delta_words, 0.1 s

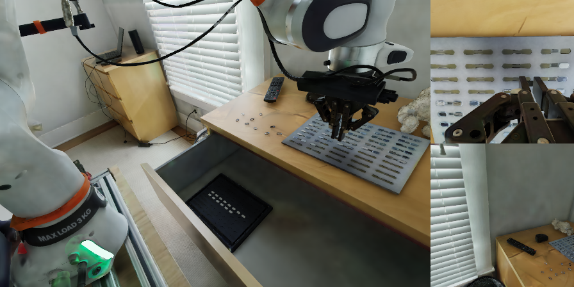R 254 346 427, 3 100 -2, -64 3 77, 12. Camera 407, -10 60 79, 99 16 0

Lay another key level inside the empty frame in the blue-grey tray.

R right 24 down 11 away 3 tipaway 1 ccw 1 tipleft 2 open 1
